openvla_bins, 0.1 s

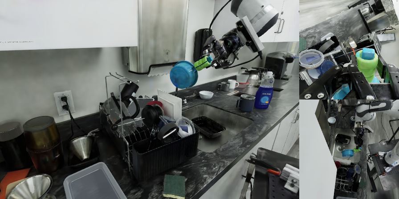R 211 -143 576, -73 55 -41, -56 -82 -10, 36. Camera 622, -1 -94 -35

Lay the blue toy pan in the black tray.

143 132 144 142 130 119 1
